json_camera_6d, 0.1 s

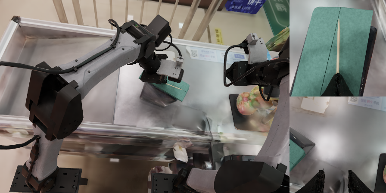R 276 -74 571, -21 -13 97, 98 -8 20, 29. L 67 -56 650, 45 45 78, -34 89 -32, 1. Camera 708, 14 -43 -89
{"right": {"position": [0.276, -0.074, 0.571], "rotation": [-0.048, -0.989, -0.139, 0.976, -0.076, 0.203], "gripper": 0.029}, "left": {"position": [0.067, -0.056, 0.650], "rotation": [0.830, 0.119, -0.545, -0.335, 0.887, -0.317], "gripper": 0.001}}

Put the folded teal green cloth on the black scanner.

{"right": {"position": [0.276, -0.073, 0.571], "rotation": [-0.048, -0.989, -0.138, 0.976, -0.076, 0.203], "gripper": 0.030}, "left": {"position": [0.066, -0.056, 0.645], "rotation": [0.829, 0.119, -0.546, -0.335, 0.888, -0.316], "gripper": 0.000}}
